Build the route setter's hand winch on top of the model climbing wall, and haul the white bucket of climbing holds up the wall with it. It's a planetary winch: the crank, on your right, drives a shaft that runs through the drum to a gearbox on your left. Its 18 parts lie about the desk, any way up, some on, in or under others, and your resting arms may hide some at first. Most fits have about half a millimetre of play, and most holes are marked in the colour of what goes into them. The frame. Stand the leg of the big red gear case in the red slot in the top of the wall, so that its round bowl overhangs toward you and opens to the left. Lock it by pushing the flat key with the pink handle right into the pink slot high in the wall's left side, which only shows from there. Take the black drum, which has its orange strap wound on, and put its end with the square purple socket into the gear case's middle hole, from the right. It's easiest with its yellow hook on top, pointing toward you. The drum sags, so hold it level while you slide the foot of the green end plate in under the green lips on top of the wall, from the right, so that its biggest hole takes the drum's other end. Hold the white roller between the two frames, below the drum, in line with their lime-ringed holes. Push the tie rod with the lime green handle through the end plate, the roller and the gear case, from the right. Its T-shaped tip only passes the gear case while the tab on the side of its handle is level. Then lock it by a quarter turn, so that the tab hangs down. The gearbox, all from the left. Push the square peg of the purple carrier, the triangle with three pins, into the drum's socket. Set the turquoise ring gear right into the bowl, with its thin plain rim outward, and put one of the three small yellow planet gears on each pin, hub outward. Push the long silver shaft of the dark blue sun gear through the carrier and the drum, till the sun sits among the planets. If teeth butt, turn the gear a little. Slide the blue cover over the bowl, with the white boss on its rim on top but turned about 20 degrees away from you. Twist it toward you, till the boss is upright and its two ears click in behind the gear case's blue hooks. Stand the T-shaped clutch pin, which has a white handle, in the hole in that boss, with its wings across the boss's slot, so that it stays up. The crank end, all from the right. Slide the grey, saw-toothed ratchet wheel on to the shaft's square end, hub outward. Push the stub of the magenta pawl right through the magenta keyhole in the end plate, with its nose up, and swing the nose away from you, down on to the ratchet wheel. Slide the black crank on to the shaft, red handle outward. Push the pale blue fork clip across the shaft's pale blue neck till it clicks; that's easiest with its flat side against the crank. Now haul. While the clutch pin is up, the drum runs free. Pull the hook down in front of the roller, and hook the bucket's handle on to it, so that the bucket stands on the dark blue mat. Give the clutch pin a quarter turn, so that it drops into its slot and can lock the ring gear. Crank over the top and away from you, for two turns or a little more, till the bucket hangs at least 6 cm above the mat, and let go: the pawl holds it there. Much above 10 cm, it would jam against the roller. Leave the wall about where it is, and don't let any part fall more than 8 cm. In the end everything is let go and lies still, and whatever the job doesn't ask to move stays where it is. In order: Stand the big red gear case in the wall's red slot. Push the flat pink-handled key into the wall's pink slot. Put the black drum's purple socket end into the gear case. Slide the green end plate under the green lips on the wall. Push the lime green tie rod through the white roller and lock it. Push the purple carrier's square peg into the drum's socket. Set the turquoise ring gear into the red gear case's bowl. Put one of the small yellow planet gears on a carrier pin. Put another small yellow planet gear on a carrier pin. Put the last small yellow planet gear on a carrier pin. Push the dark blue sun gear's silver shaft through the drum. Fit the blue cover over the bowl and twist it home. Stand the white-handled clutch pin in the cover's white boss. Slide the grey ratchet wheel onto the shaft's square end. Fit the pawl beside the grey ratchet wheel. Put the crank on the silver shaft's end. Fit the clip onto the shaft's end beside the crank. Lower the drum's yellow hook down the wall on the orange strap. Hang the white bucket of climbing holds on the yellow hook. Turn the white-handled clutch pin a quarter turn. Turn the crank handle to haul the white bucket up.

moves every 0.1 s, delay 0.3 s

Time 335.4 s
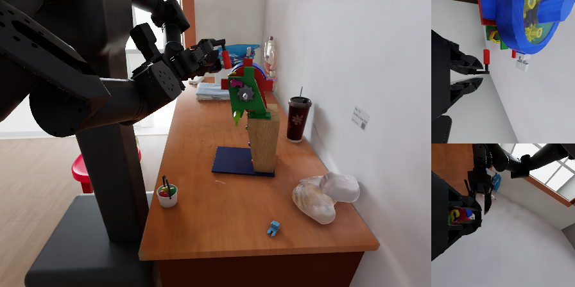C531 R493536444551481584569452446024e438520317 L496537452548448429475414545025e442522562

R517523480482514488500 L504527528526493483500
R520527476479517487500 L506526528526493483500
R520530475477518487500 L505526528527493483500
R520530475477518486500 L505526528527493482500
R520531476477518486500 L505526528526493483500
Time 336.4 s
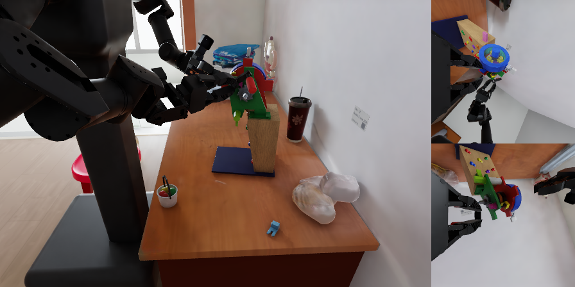C531 R513559423585497552511403477024e437525319 L498565480549498413425447459025e423510571

R507514506493505497500 L504519523520495487500
R504505505497502498500 L503514517515497490500
R501503501 L502510513511497493500
L502505507506498496500
L501503503
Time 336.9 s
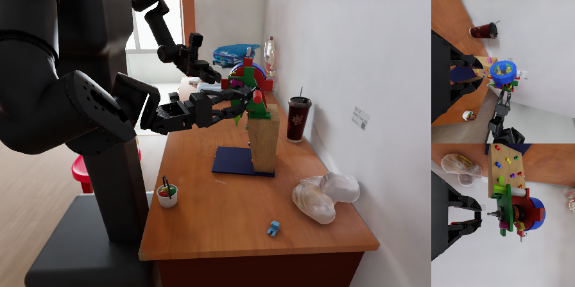C531 R519568420593496536496400500024e442538329 L500576492560518422422492438025e418507572

L500502502
L500501501
hold
hold
R500500502500501499500
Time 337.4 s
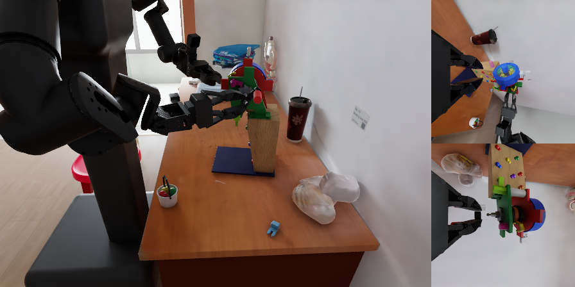C531 R519569420593496536495400501024e442539330 L500578494562521425423500436025e418507573

R500500505501502498500
R500501507
R500501506
R501500505
R501500505
R501499503
R500500503
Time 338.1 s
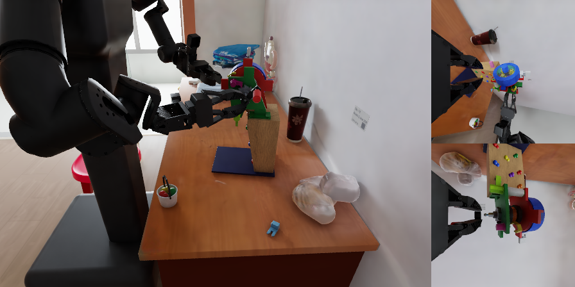C531 R519569422594494534494400500024e443542333 L501578495562521425423501436025e418507573

R500500503e495505502
R500500503e494505502
R500502504
R501501507
R501500505
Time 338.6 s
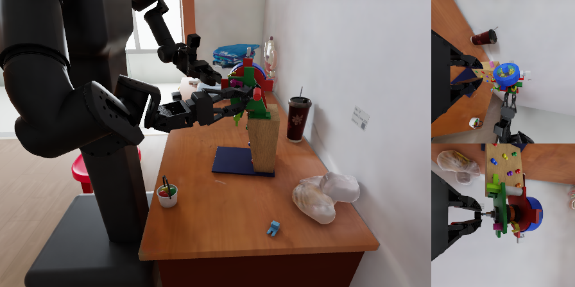C531 R520568424594494534493400500024e443543334 L500578495562521425423500436025e418507573

hold
hold
hold
R500499503
R501499506
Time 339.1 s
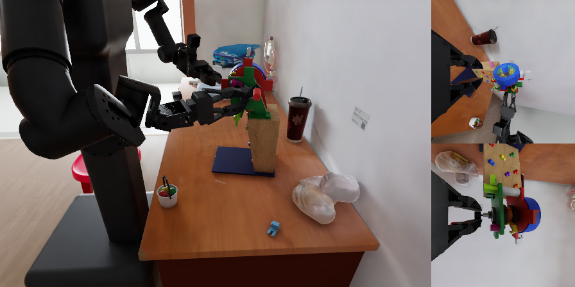C531 R520569426594494534494400500024e443545336 L500578495562521425423500436025e418507573

R501500508
R501500507
R500500504
R500500502e496503501
hold
hold
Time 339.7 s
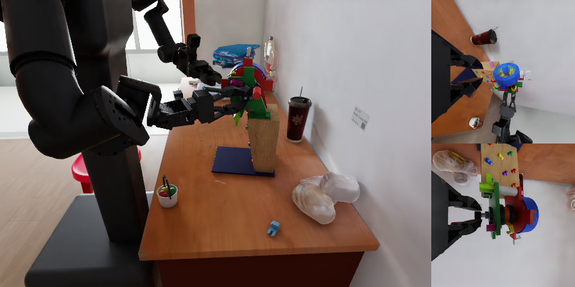C531 R520569429594494534494400500024e444546338 L500578495562521425423500436025e418507573

hold
hold
R500500503
R501500506
R501500507500500499500
R501500507
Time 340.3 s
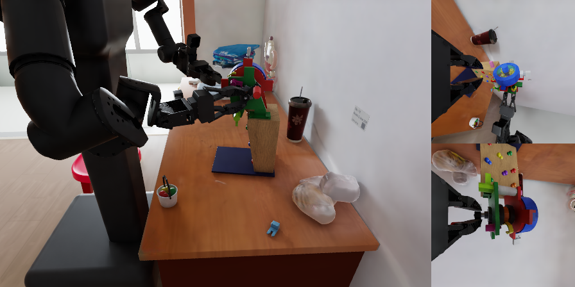C531 R520569429594494534494400500024e444547338 L500578495562521425423500436025e418507573

R501500504
Re496502501
Re496502500
hold
hold
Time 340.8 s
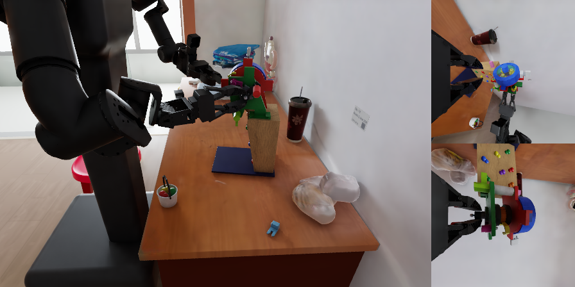C531 R521569431594493534493400500024e444549341 L500578495562521425423500436025e418507573

hold
hold
R499500501500499500516
R499500501500500500516
R500500500500500500512
R500500499500500500505
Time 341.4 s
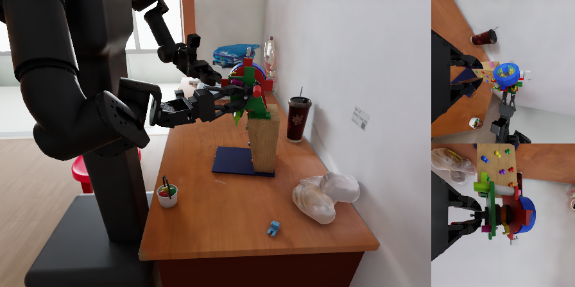C531 R521569432594493534492400500025e443549341 L500578495562521425423500436025e418507573

hold
hold
hold
hold
hold
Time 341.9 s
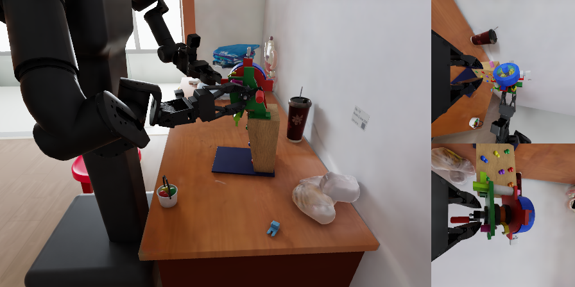C531 R521569432594493535492400500038e443548339 L500578495562521425423500436025e418507573

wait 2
R491501497
R483502494
R479512484495500505500
R479519475490500509500
R492528466482499515500e497474472
R505534462476499519500e504467471
R514534459475500519500
R517534461475499519500
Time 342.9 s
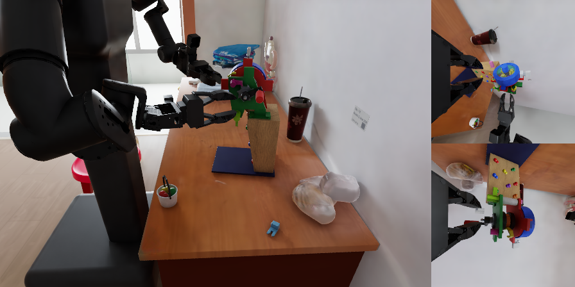C531 R513575423594506534502401511038e441544334 L500578495562521425423500436025e418507573

R520533461474499519500
R521532460474500519500
R522531459475500519500
R522532458474500519500
R523532457474500518500
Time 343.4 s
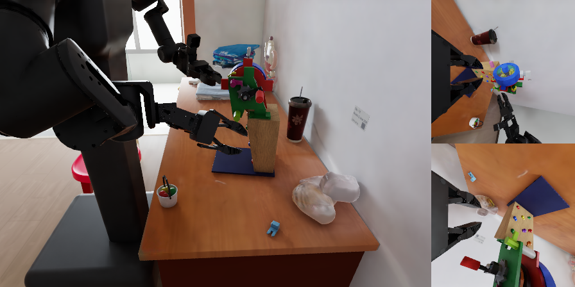C531 R519596403581555521537424554038e446528324 L500578495562521425423500436025e418507573

R523532459474499518500
R521529462477500517500
R521525467479500515500
R516518475484500511500
R512512481489500507500
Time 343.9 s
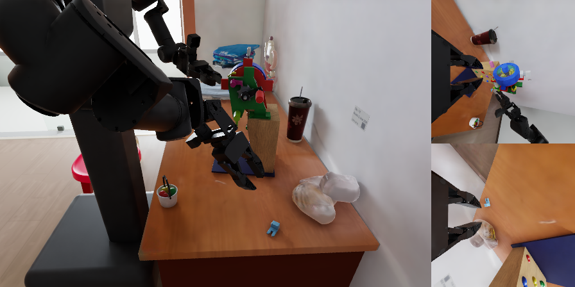C531 R527615382555583488556474579038e456520326 L500578495562521425423500436025e418507573

R506506489494500504500
R503501496
R502499499
R501500499
hold
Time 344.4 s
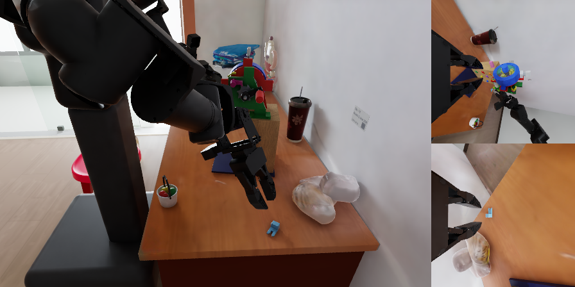C531 R532622372542586471558500581038e465521333 L500578495562521425423500436025e418507573

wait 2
R503507498
R505514497
R506519496
R505522495
R505520495
R503517496
R503514496
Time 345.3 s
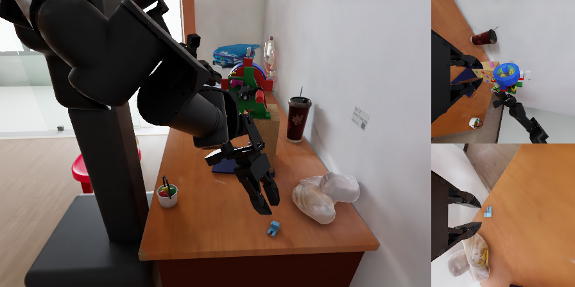C531 R535627371542586471558500582038e467522336 L500578495562521425423500436025e418507573

R502514496
R502514497
R501513498
R500507498
R499503499
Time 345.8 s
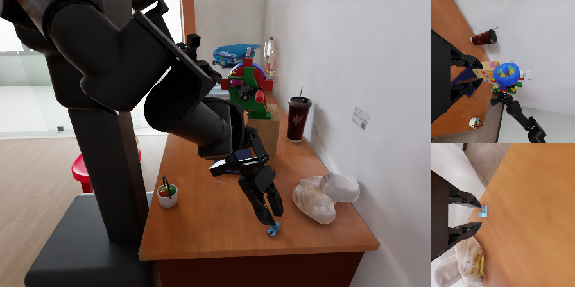C531 R538635369542586470558500581038e468526339 L500578495562521425423500436025e418507573

R499502500
R499502500
R498502501
R498502501
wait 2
R500500500500501500494
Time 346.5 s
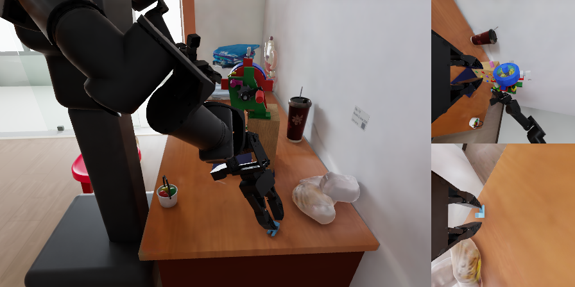C531 R538637368541586470558500581038e468527340 L500578495562521425423500436025e418507573

R500500500500501500494
R500500500500500499487
R501499499500500499487
R500500499500500500487
R500500500500500500487
R500499500500500500487
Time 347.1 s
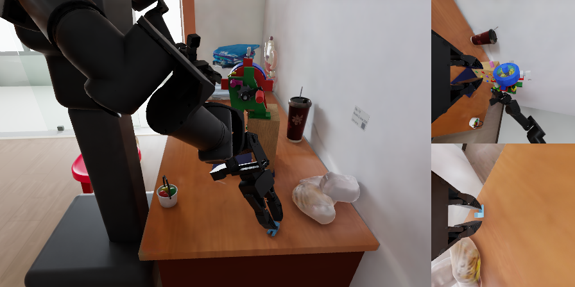C531 R538637369542586470558500581029e468527340 L500578495562521425423500436025e418507573

R500499500500500500489
R500500500500500500491
R500500500500500500492
R500500500500500500495
R500500500500500500495
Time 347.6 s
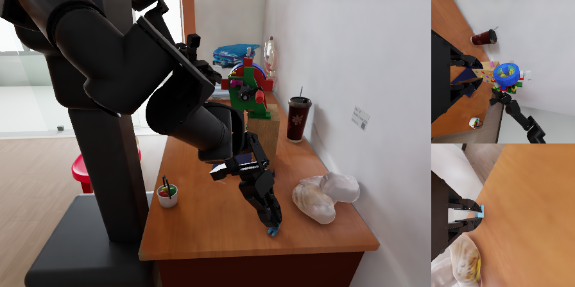C531 R538637369542586470558500581014e468527340 L500578495562521425423500436025e418507573

R500500500500500500504
hold
hold
hold
R500491500
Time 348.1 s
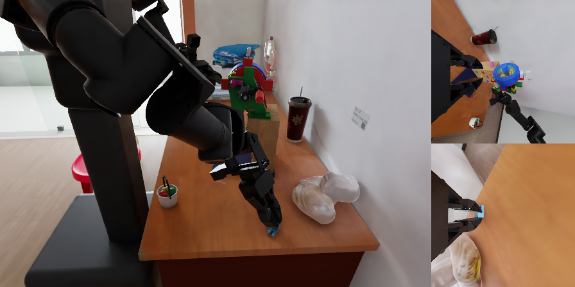C531 R538637369542586470558500581014e468527340 L500578495562521425423500436025e418507573

R500481500
R497466504503499499500
R493457510507498497500
R484448518512497494500
R477444524517496493500
R473444529521495492500
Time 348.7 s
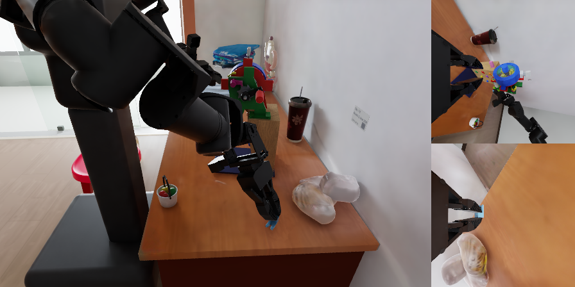C531 R536628369542587473558498581014e465522334 L500578495562521425423500436025e418507573

R473444531522494491500
R472445534523494490500
R473445535524494490500
R476447538527493490500
R480448540529492488500
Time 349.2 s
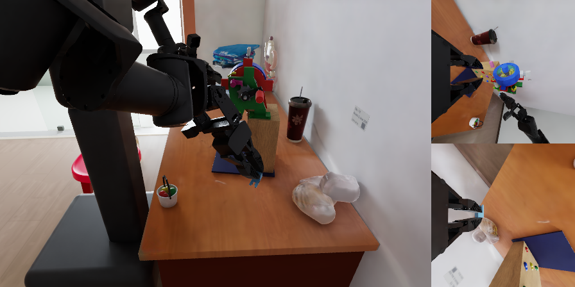C531 R524601382555583506548463579014e447509317 L500578495562521425423500436025e418507573

R486452540529492488500
R491456541529492489500
R500462541530492488500
R505467540530492487500
R509479535526493489500
